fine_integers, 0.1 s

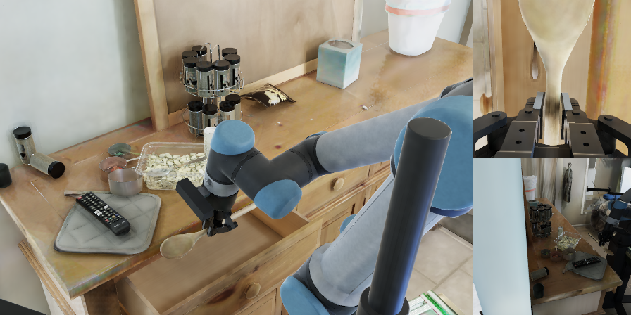R 280 197 318, 28 4 -96, 95 14 29, 12. Camera -471 584 1083, 70 -43 -57, -52 -86 0
27972,19692,31773,19164,22238,3270,1170

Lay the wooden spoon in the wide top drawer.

27659,20752,26287,18805,21788,4031,45
